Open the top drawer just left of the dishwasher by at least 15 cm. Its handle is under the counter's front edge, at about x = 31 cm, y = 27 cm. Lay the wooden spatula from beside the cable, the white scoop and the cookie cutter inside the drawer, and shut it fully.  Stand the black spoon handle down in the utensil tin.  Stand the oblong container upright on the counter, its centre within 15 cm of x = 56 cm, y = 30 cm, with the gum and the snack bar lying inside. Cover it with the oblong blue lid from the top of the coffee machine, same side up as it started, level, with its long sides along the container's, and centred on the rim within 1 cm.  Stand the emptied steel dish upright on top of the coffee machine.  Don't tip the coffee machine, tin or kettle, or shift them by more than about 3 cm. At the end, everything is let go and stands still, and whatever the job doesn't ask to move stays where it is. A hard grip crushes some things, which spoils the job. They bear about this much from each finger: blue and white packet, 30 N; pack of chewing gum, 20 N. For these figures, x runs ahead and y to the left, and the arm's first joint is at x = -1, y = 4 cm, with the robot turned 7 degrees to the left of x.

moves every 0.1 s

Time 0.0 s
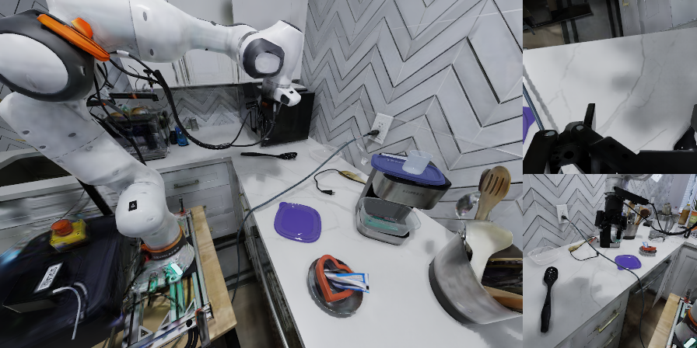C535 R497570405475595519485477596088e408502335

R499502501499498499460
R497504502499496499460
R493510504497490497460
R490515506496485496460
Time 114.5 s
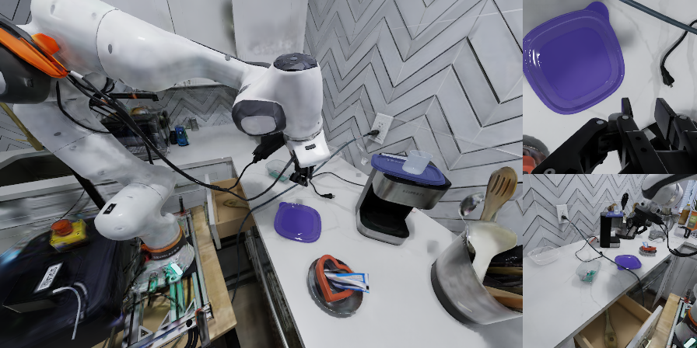C535 R534585352524593529559463571028e399503338

R525502470497493503500
R526504468496493503500
R526506465495493503500
R527506460494493503500
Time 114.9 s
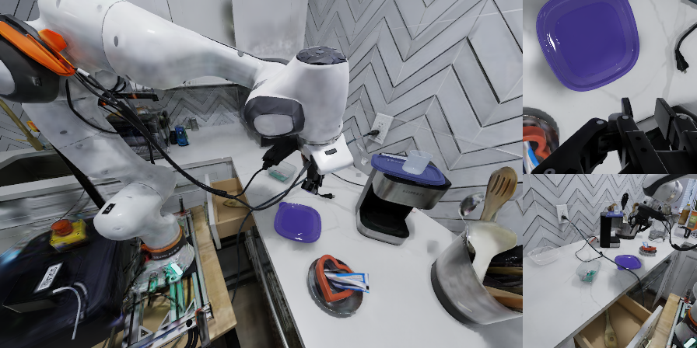C535 R539584340520595525557468576028e407502337

R528509456492493502500
R528512454491493501500
R526514454490493501500
R525516454489493501500
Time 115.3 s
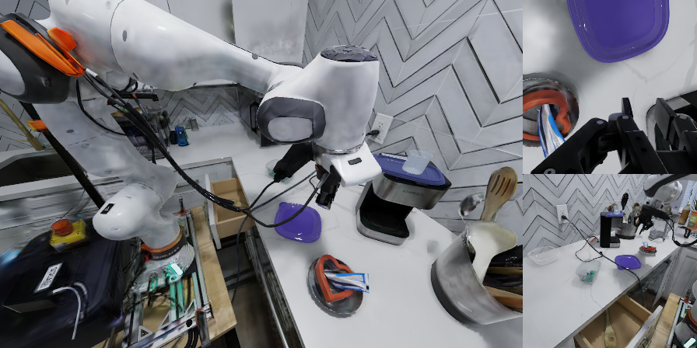C535 R544586327518597517555475580028e414502336

R525516453489493500500
R526517453489493500500
R527517452488494499500
R527518452488494498500
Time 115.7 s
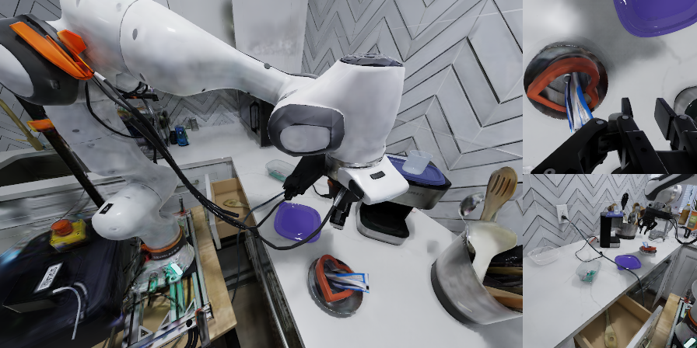C535 R547590313517598507552485584028e420503334

R527517455488494498500
R523514467491494498500
R522512471492494499500
R520511475493495499500
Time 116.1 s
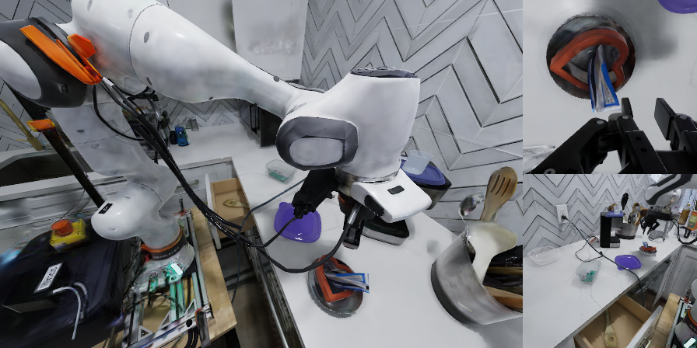C535 R550593303517599500550491586028e424504333

R520510476493495499500
R519510478494495498500
R518509481495495498500
R517509484495495499500
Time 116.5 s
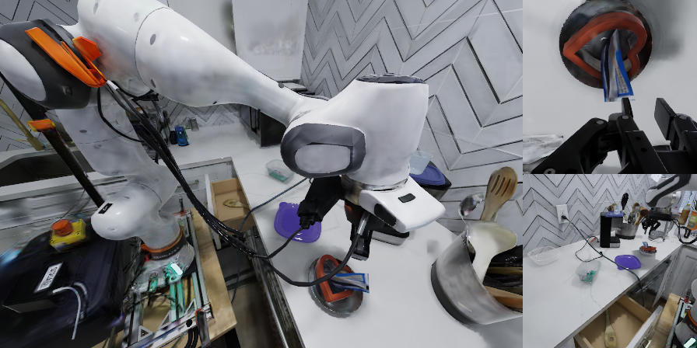C535 R552594297517598495549496587028e427504332

R516508486496496499500
R516508487496496499500
R516508487496496499500
R515508486496496499500
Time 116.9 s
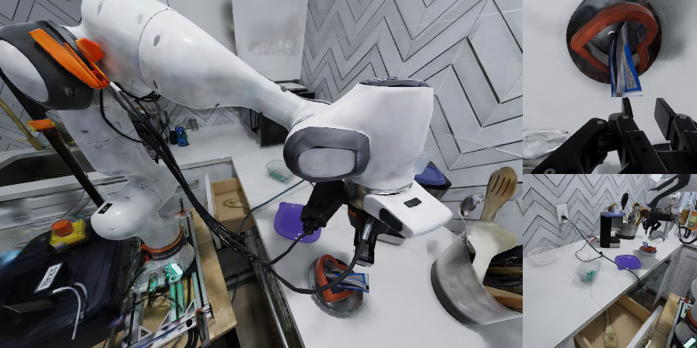C535 R553595294517598493549498587028e428504332

R515507489496496499500
R514506492497496499500
R513505495498496499500
R513505496498496499500
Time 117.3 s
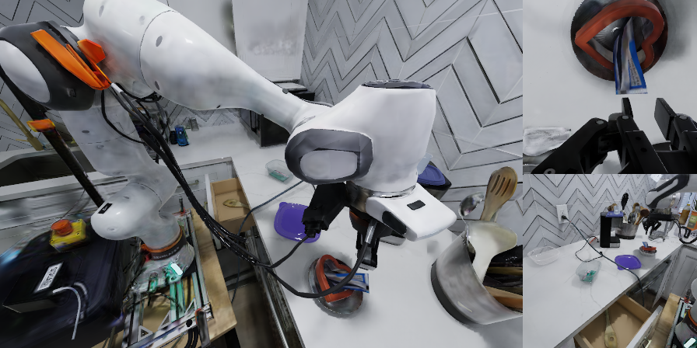C535 R553595293517598491548499587028e429505332

R512505496498496499500
R512505496498496499500
R511505497499497499500
R508504498
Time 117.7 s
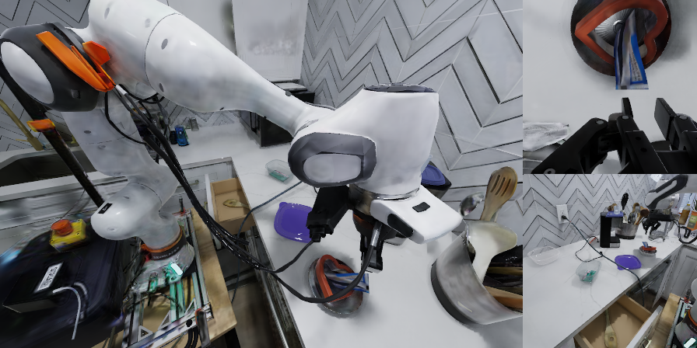C535 R555596292518598491546500589028e431505331

R505502499
R502500501
R500499502
R499498503
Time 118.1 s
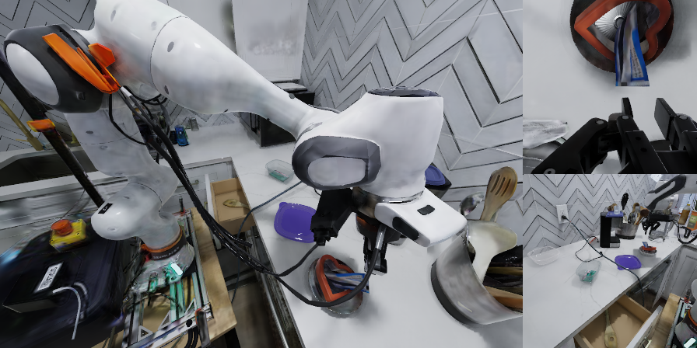C535 R557597291518598490545500589028e432505331

R498499502
R498499502
R498499501
R498499501
R498499502
R498499502
R498499502
R498499502
R498500502
R498500502
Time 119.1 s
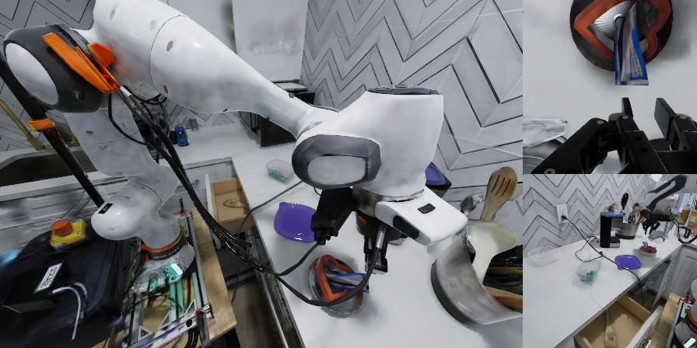C535 R557596291519598490545500589028e432505331

R498501502
R498501502
R498501501
R498501501
hold
